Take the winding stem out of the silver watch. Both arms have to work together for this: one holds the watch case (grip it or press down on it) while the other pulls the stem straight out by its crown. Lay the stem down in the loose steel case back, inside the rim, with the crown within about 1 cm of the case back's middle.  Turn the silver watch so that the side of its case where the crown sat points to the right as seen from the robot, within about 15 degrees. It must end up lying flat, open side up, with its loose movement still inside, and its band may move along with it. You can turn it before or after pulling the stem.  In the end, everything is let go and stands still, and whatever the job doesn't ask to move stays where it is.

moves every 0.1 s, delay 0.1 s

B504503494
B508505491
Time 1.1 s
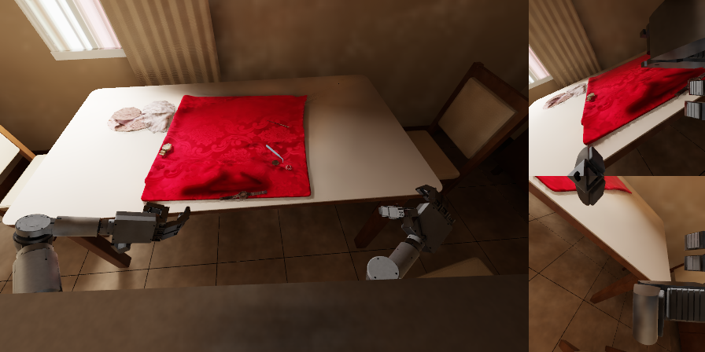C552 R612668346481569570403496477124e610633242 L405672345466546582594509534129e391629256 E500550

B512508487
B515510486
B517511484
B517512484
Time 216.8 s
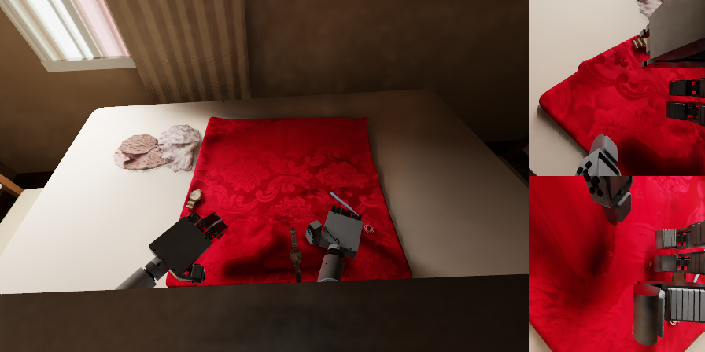C551 R550676325487598513417497444044e576627225 L457658307493600503522499598084e435613196 E500550

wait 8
R500500499500501499500
hold
R500500498
R499502497
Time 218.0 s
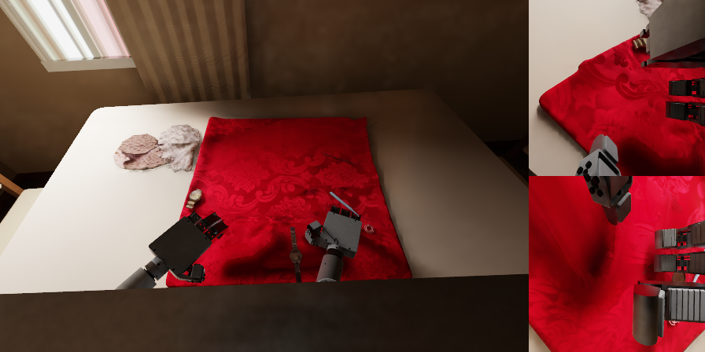C551 R549676326488598514417498444044e576627225 L457658307493600503522499598084e435613196 E500550

R499501496500499500500
R500500495500497500500
R500501496
R500501497500499499500
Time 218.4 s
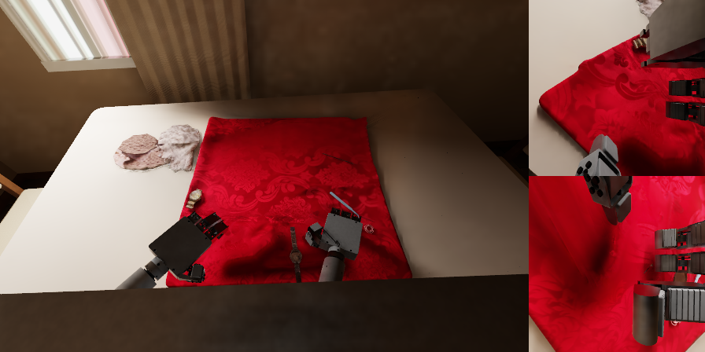C551 R549676324487598514418497442045e577627223 L457658307493600503522499598084e435613196 E500550

R500501496500498499500
R500501496500497500500
R500501497
R500501497499498499500
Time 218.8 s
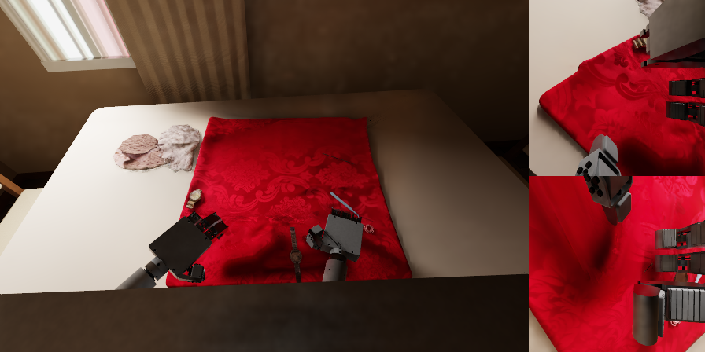C551 R549676323486598514420497440045e579628222 L457658307493600503522499598084e435613196 E500550

R499500497
R499500497500499500500
R500501497500498500500e499498491
R501501497e498497490
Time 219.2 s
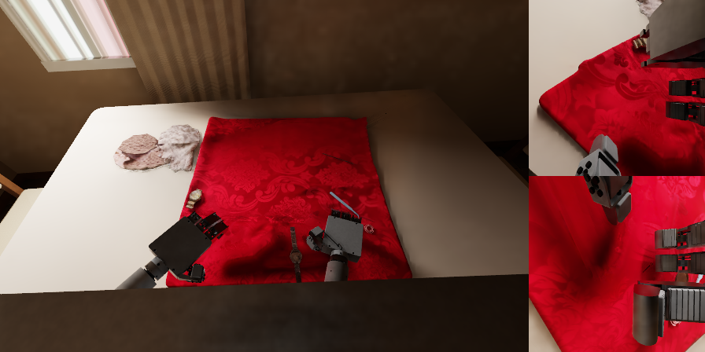C551 R549676322487598513423498437045e580628220 L457658307493600503522499598084e435613196 E500550

R501501496500498499500
R500501497
R500501497500498500500
R501500497500498500500
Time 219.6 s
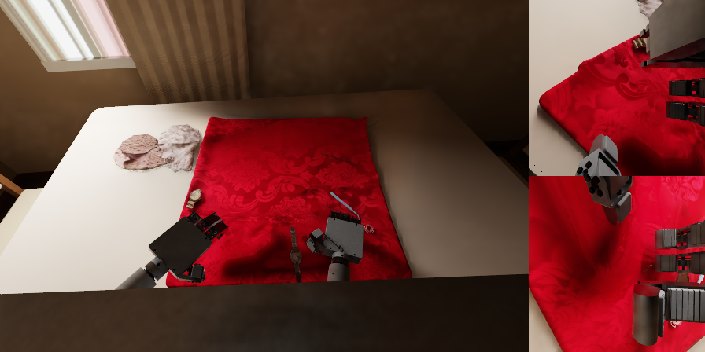C551 R549676321486598512424497435045e581627218 L457658307493600503522499598084e435613196 E500550

R500501496500498499500
R500501498e498498493
Re496497495
hold
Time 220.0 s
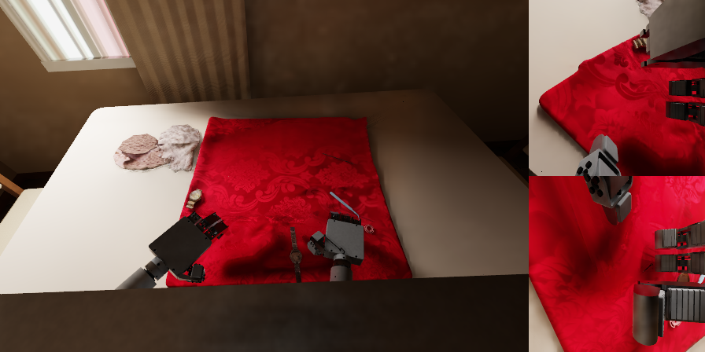C551 R549676320486598512426498433045e582627216 L457658307493600503522499598084e435613196 E500550

hold
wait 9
R500501498500499501500
R500501496
R499501494499499500500
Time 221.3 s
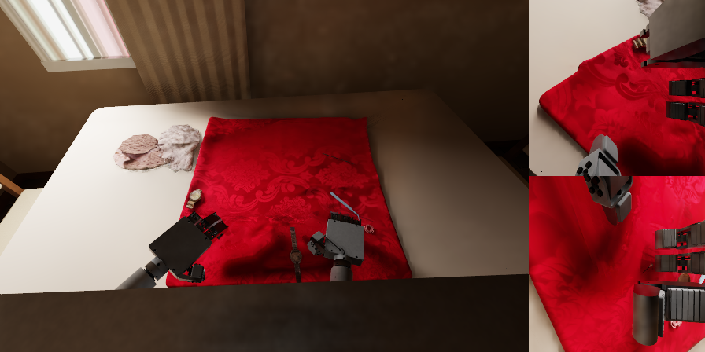C551 R549676319485598512426497433045e582627215 L457658307493600503522499598084e435613196 E500550

R499501493499498500500
R499500491
R498500489
R498501488500499500500e498495487
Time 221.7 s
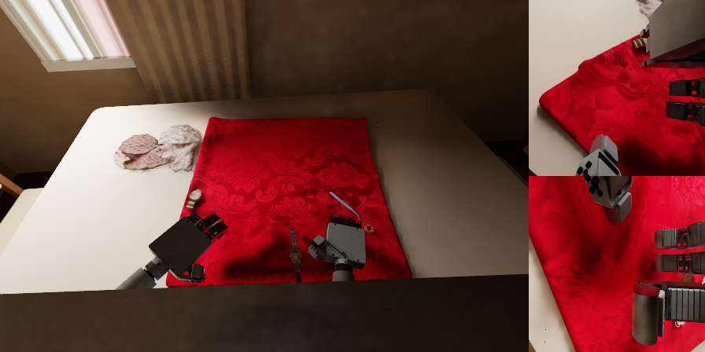C551 R548676316485598511427497431045e584626212 L457658307493600503522499598084e435613196 E500550

R498501488e498494486
R498500488500498500500
R498500488
R498501488
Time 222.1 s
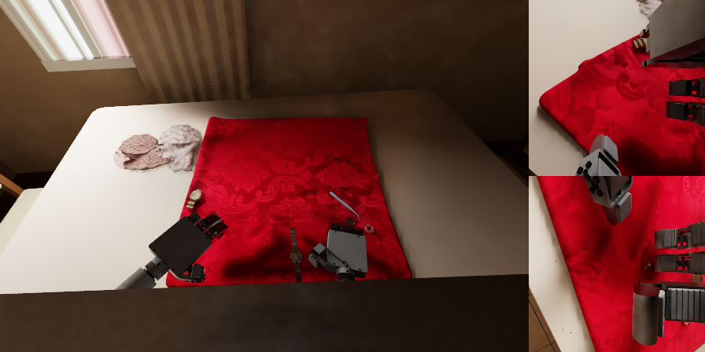C551 R548676311485598511429497430045e584624207 L457658307493600503522499598084e435613196 E500550

R499502488500499500500
R499503488e498494488
R498502490500499499500e495493488
R499501493
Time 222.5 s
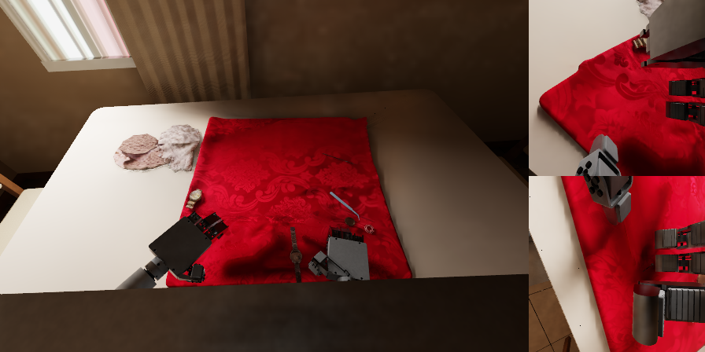C551 R547676306485598511430497429046e585623204 L457658307493600503522499598084e435613196 E500550

R499501493
R499500492500499500500
R499500492
R499501495e495494491
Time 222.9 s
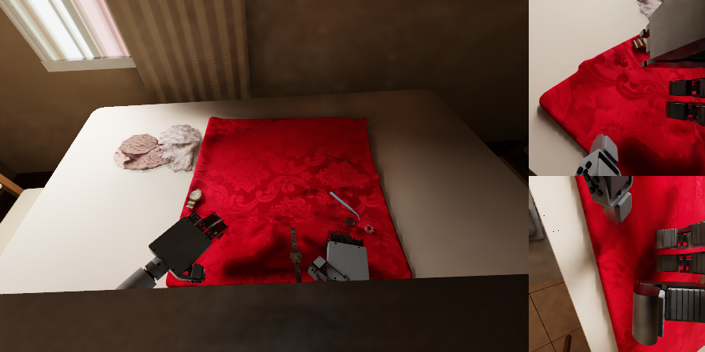C551 R547676303485598511431497428046e584621201 L457658307493600503522499598084e435613196 E500550

R499501495e493493491
R499501494500499500500
R499502495
R500501495
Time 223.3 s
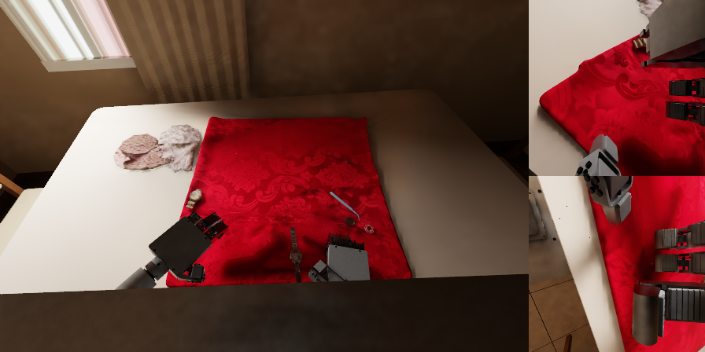C551 R547676301485598511431498428045e583620199 L457658307493600503522499598084e435613195 E500550

R499500496
R499500496e495494493
R500501496e495494492
R500501495
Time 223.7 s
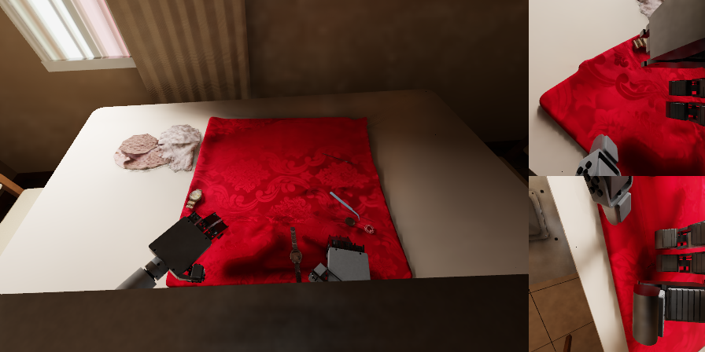C551 R546676300484598511431497428046e583619197 L457658307493600503522499598084e435613196 E500550

R499500497500499500500
R499500497
R500500497
R500501498
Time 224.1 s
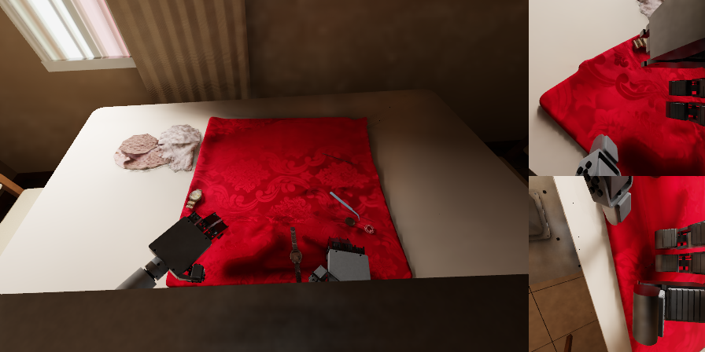C551 R546676298484598511432497427045e583618196 L457658307493600503522499598084e435613195 E500550

R500501498
R500500497e497496495
R499500497499499500500e497496495
R499501498
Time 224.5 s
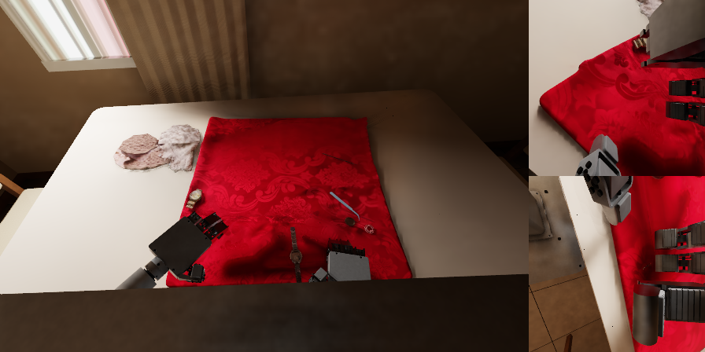C551 R546676297485598510432497427045e583617195 L457658307493600503522499598084e435613196 E500550

R500501498
R500500497
R500500497500499500500
R500501497
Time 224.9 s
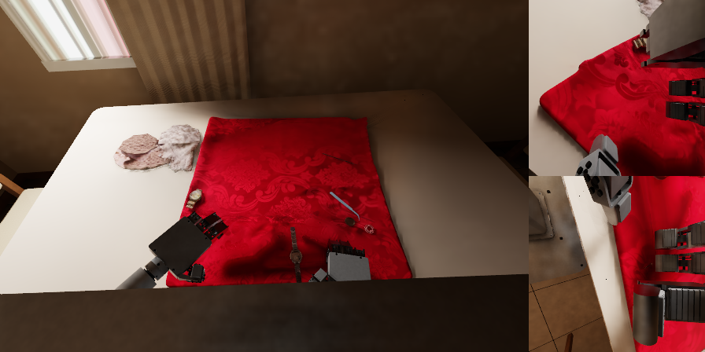C551 R546676296484598510433497426045e583617194 L457658307493600503522499598084e435613195 E500550

R500501498
hold
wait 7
R500498500
R500495500
